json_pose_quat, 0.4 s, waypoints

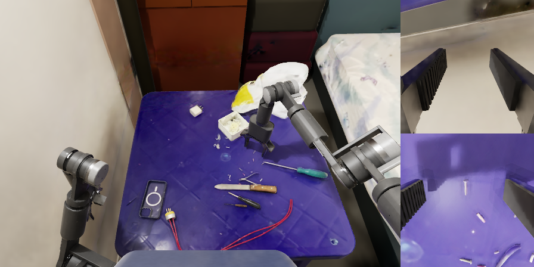R 660 -200 15, 5 0 -100, -61 -79 -4, 74. L 370 379 98, 4 16 -99, -98 19 0, 46. Camera 12 -4 957, 62 3 -79, 0 -100 -3
{"right": {"position": [0.660, -0.200, 0.015], "rotation": [0.010, -0.947, 0.320, -0.025], "gripper": 0.074}, "left": {"position": [0.370, 0.379, 0.098], "rotation": [0.067, -0.633, 0.769, 0.052], "gripper": 0.046}}

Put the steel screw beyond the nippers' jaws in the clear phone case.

{"right": {"position": [0.664, -0.203, 0.000], "rotation": [0.010, -0.947, 0.320, -0.021], "gripper": 0.075}, "left": {"rotation": [0.066, -0.633, 0.770, 0.053], "gripper": 0.048}}
